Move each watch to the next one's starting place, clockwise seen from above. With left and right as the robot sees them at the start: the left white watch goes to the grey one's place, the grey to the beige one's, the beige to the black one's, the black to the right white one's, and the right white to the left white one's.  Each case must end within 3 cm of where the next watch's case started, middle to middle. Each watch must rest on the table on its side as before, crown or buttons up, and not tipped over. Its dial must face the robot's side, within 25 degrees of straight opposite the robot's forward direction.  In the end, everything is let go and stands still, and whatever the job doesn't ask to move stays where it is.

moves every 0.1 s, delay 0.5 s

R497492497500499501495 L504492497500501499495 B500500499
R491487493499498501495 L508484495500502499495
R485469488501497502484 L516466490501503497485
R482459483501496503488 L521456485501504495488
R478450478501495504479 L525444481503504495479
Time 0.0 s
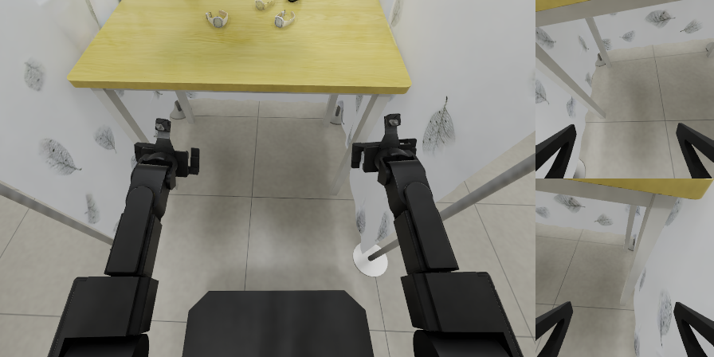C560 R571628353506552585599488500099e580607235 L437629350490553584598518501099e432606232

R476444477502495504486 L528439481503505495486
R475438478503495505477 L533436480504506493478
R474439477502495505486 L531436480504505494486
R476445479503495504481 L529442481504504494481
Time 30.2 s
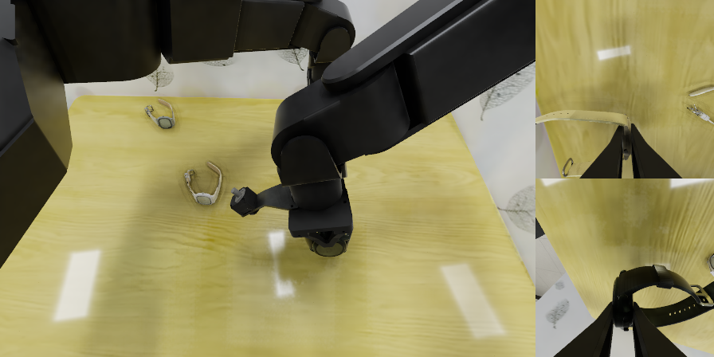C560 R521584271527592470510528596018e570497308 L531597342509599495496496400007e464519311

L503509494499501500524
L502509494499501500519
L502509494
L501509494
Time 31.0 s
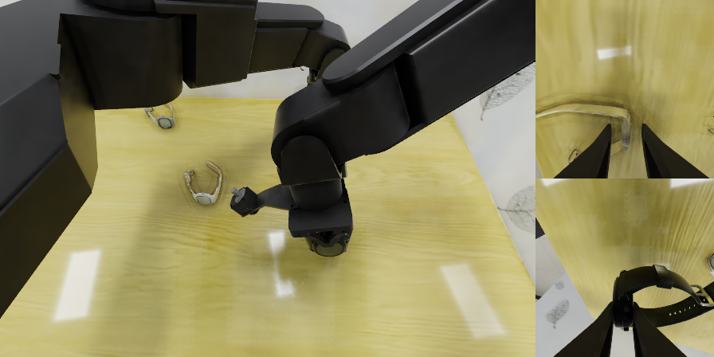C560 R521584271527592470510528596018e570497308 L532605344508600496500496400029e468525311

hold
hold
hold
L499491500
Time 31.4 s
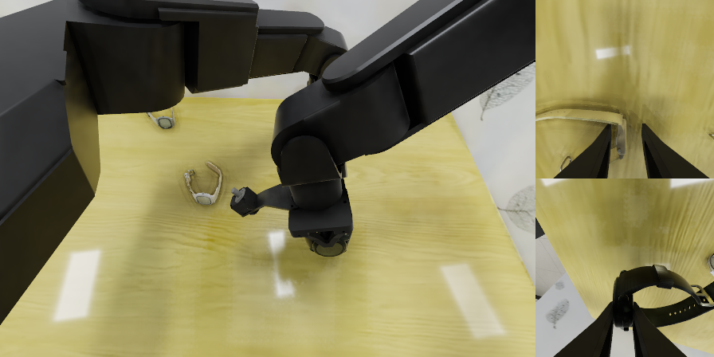C560 R521584271527592470510528596018e570497308 L532607343508600495500495400029e468527311

L498483501
L493465503
L491449503
L465456510501500500500
L444475510500499501500
L432492506498498502500
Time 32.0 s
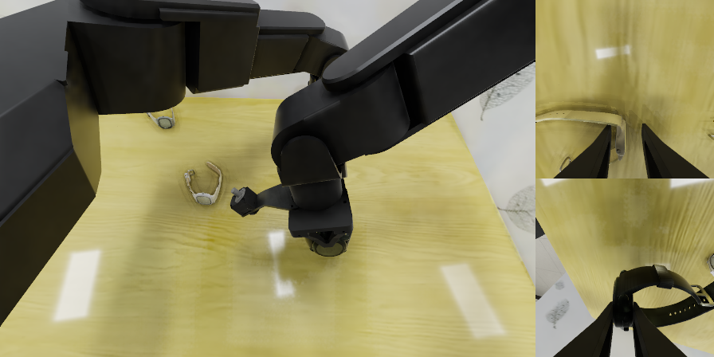C560 R521584271527592470510528595018e570497308 L532607342507600494500494400029e467526311

L433496503497499502500
L437496501497500503500
L436494504498499503500
L435492506499499502500
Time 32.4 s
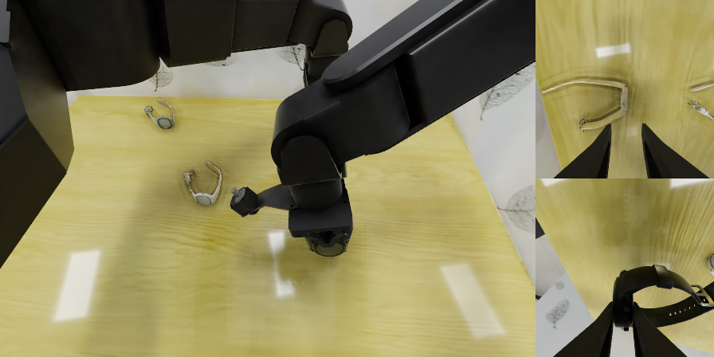C560 R521584271527592470510528595018e570497308 L525594344507600494500494400029e459519311

L433492506499498502500
L433493506499498503505
L434494506499498503505e469486488
L433493509500498503500e473486489
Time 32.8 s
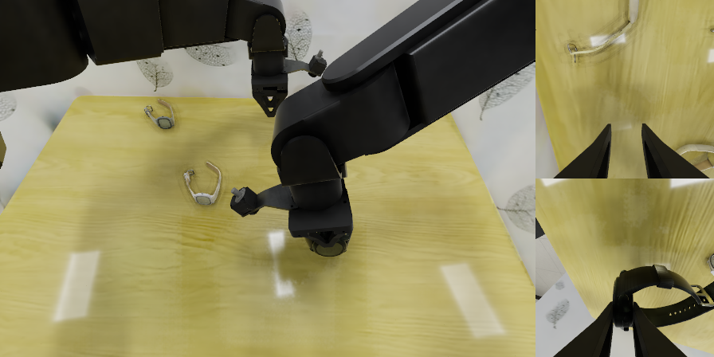C560 R521584271527592470510528595018e570497308 L499595346503599490502490401029e440518310

L428492513500496505500
L434492513500495504500
L440494511500495503500
L457494509501496502500
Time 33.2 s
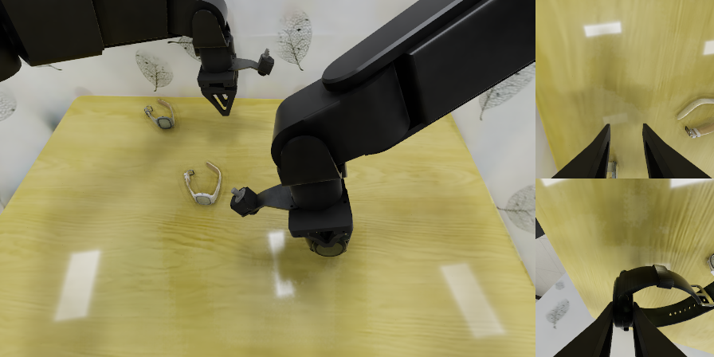C560 R521584271527592470510528595018e570497308 L475595346501599486502486401032e425516306

L467495508501496502500
L483495504
L490496503
L493496501
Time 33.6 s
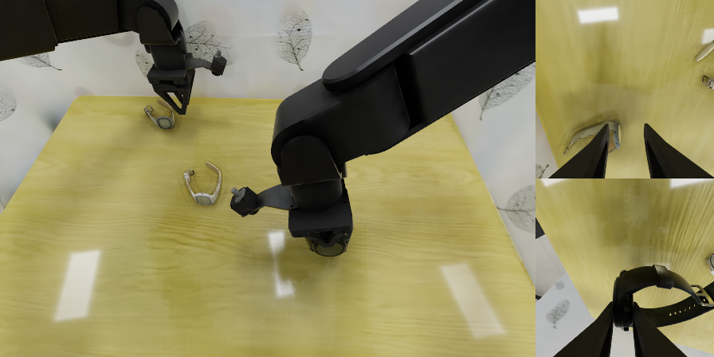C560 R521584271527592470510528595018e570497308 L451594348497599483503483401034e418514303

L493497501
L493497501
L494497501
L494497501
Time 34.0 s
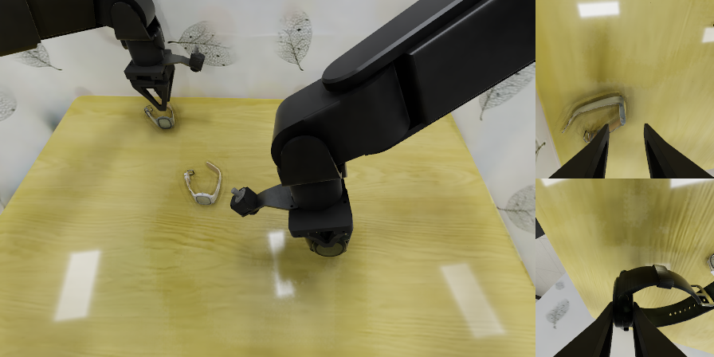C560 R521584271527592470510528595018e570497308 L443594350496598483505483402034e415514302

L497496502
L499496502
L500497502
hold
hold
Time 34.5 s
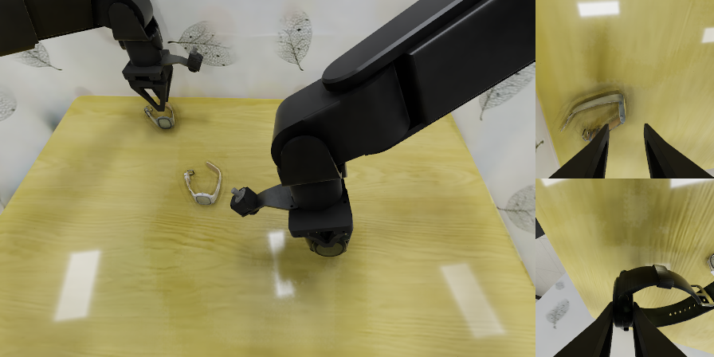C560 R521584271527592470510528595018e570497308 L441594350496598483506483402034e415514302

hold
L497506500500497500500
L494513500500494500500
L492523497500494500500
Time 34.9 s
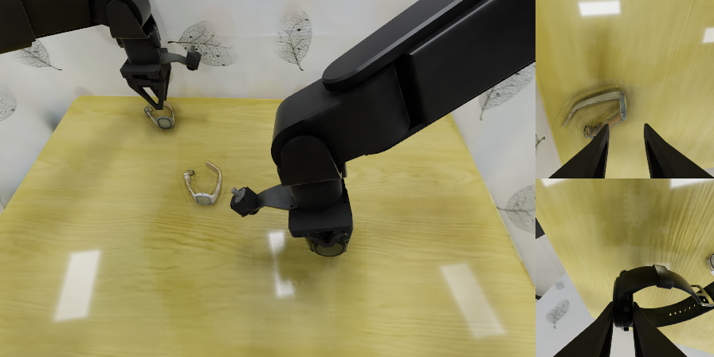C560 R521584271527592470510528595018e570497308 L441593351495599484506484402034e414513301

L491531494499494500500
L496533490497497499500
L499526492
L502518496
L504516495
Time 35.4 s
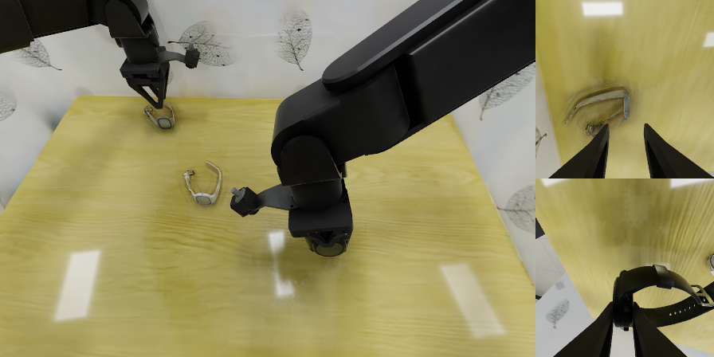C560 R521584271527592470510528595018e570497308 L440594352496599485511486402034e414514301

L503513495499500500466
L504510495499500500466
L506506496499501499481
L506506496498502499494
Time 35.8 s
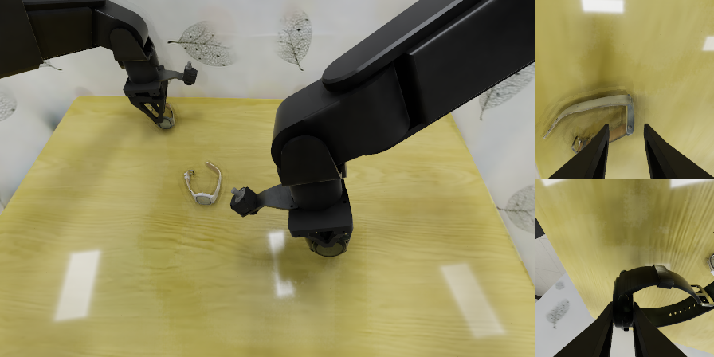C560 R521584271527592470510528595018e570497308 L437603350496599484515485402034e413519301

L505506496498502499494
L504506497499500500494
L502499496
L504492495
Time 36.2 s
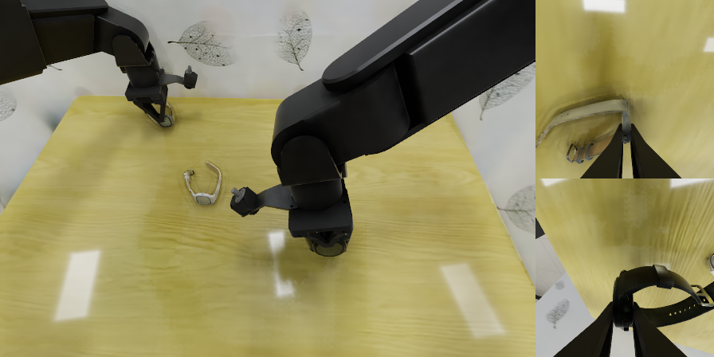C560 R521584271527592470510528595018e570497308 L436605350496599485516486402006e413520301

L509479495
L511466496
L512465498502503499494
L515471499502503499494
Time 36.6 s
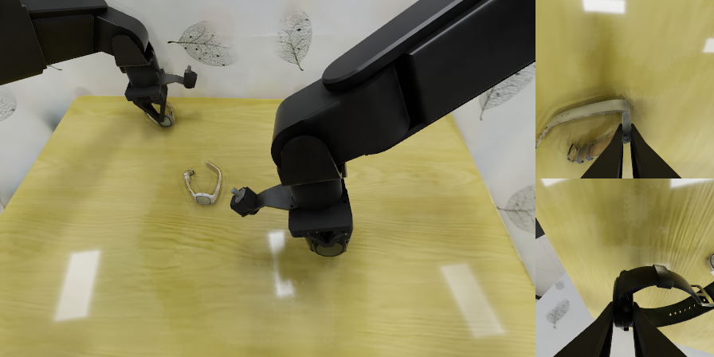C560 R521584271527592470510528595018e570497308 L436605350496599485516485402006e413520301

L512487496
L506494497
L502494500
L503494500
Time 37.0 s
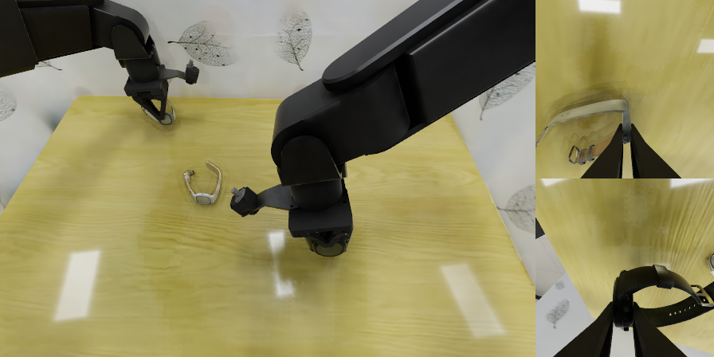C560 R521584271527592470510528595018e570497308 L439599348497598483517484403006e412517300

L502494500
L502494500
L502494501
L501496501
